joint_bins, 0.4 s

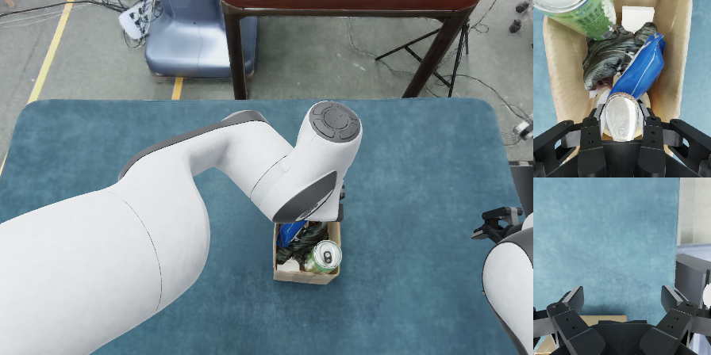R joints -9 -33 -13 -150 -8 118 31, 340 -394 291, -1 -1 -100, -100 3 1, 85. L joints -7 22 -31 -113 15 131 90, 486 -117 162, 0 0 -100, 4 100 0, 37. Camera 247 -31 863, 39 0 -92, 1 -100 0

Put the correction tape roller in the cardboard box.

128 128 128 128 128 128 128 255 128 127 128 127 128 128 128 15
